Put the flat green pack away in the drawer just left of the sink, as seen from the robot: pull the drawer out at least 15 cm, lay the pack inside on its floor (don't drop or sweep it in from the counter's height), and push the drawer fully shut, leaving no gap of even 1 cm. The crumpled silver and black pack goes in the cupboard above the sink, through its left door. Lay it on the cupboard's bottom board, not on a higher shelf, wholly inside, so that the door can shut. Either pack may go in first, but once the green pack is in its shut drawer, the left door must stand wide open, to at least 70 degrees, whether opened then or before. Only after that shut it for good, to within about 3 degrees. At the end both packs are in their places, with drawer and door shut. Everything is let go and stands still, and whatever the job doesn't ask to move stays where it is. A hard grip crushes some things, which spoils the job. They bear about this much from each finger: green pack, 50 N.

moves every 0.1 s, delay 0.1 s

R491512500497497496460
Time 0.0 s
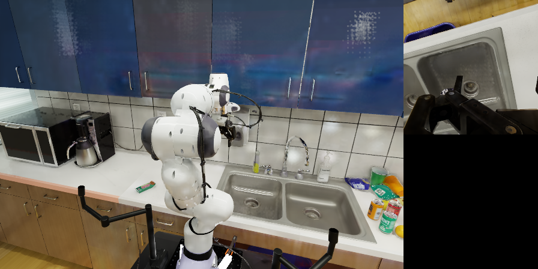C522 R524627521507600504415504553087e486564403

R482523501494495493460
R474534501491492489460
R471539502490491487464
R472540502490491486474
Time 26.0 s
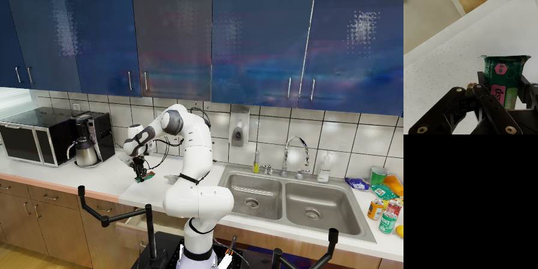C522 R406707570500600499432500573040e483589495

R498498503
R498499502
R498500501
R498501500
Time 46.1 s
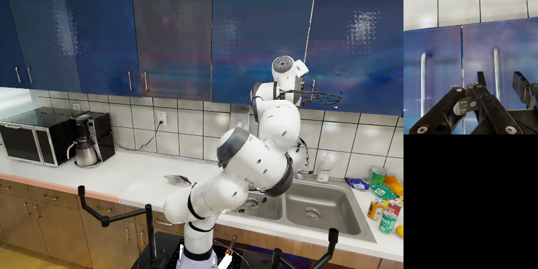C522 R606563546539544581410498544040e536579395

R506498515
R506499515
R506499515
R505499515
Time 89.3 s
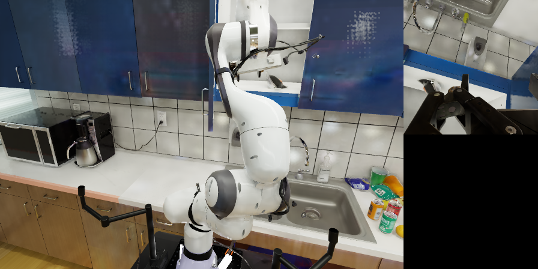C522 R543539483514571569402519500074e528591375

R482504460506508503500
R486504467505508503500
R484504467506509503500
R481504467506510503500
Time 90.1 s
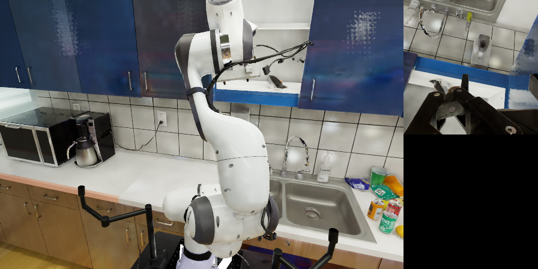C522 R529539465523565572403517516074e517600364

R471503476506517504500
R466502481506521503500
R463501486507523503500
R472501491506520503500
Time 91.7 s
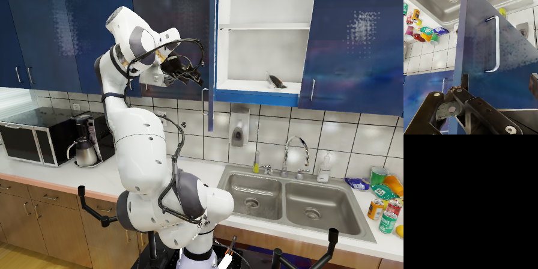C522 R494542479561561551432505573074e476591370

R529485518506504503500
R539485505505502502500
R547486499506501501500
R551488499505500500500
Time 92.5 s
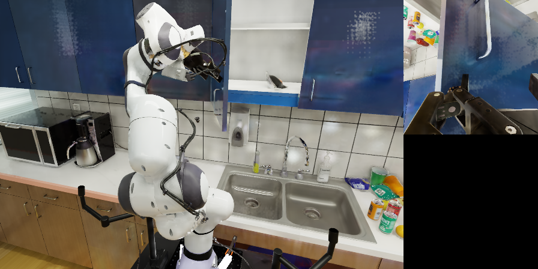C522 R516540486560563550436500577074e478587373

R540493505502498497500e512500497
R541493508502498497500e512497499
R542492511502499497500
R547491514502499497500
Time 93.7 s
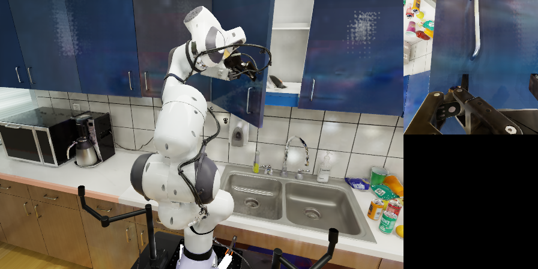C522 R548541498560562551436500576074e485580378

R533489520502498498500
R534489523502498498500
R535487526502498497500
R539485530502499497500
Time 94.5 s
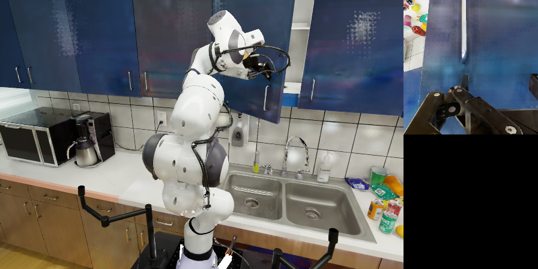C522 R566542512559562551435499576074e491572388

R534484538502499497500
R534484542502499497500
R527484535501499497500
R526484538501499497500
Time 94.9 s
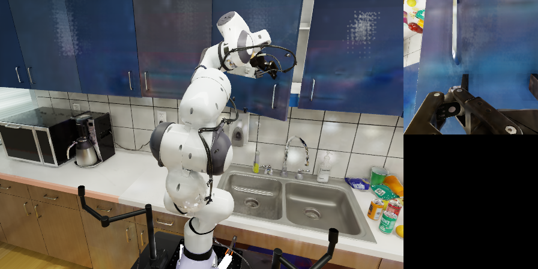C522 R574543522559562551435499576074e494567396

R525484541501499497500
R521483534502499497500
R520483538502499497500
R520484541502499497500
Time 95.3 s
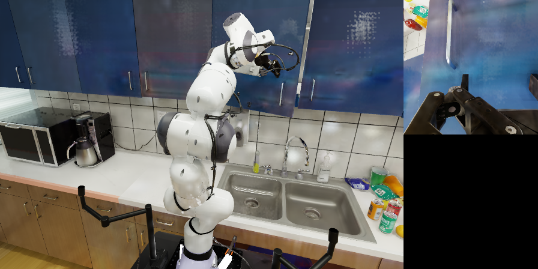C522 R580543532560562551435500576074e497563405

R515484534502499498500
R515484539502498498500
R514484544502498499500
R511483536503498499500
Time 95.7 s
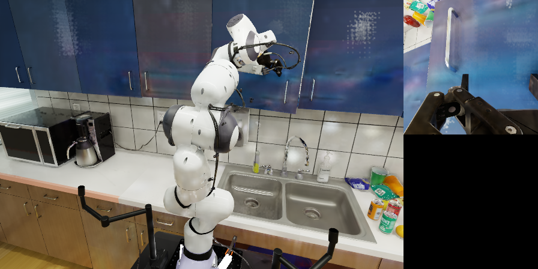C522 R584543541560562550436501577074e500561413

R510483538503498498500
R508483538503498498500
R507483536502498498500
R507483534502499498500
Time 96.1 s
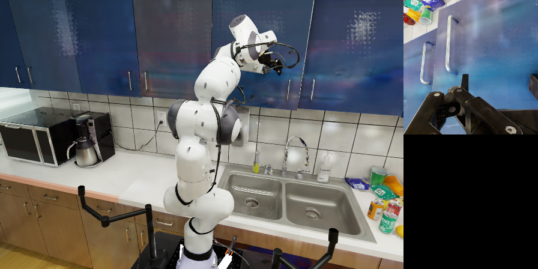C522 R587543551560562550435500576074e502559422

R490469512502499498500
R474454491502498498500
R459442471502498498500
R450436457
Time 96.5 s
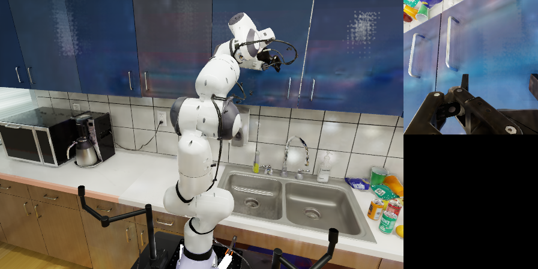C522 R583536554560562551435500576074e502559426

R461450463
R477467473
R493483486
R500491494
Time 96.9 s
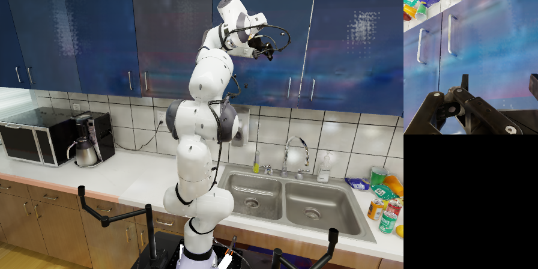C522 R573526545559561553434499575074e500559422

R501492496
R501492496
R500492496
R500493496
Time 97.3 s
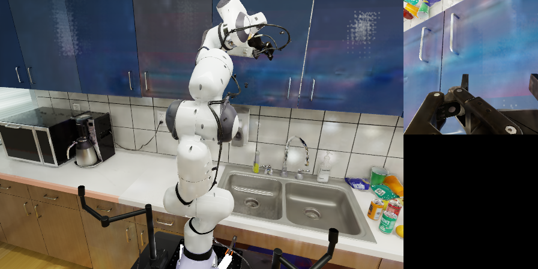C522 R573525545560560552434501575074e500559422

R500495497
R500497498
hold
hold
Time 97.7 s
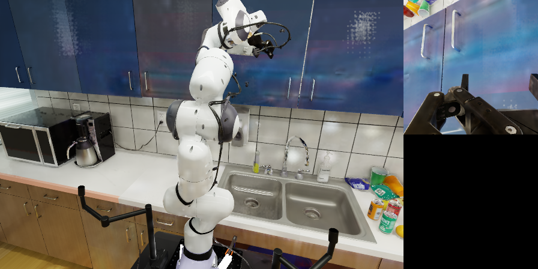C522 R573524545561560552434500575074e501559422

hold
hold
hold
hold
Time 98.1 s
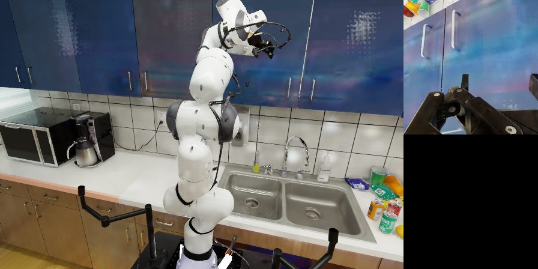C522 R573524545560560552434500575074e501559422

hold
hold
hold
hold
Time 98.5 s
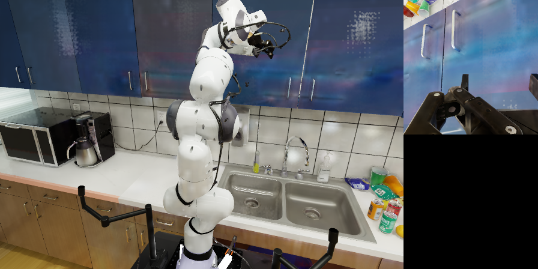C522 R573524545560560552434500575074e501559422

hold
hold
hold
hold
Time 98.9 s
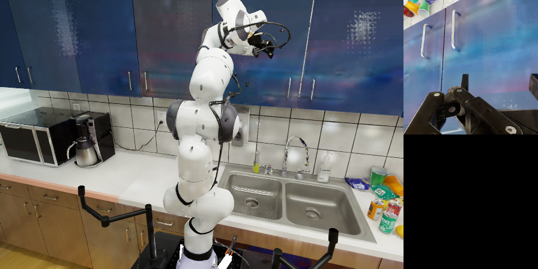C522 R573524545560560552434500575074e501559422

done
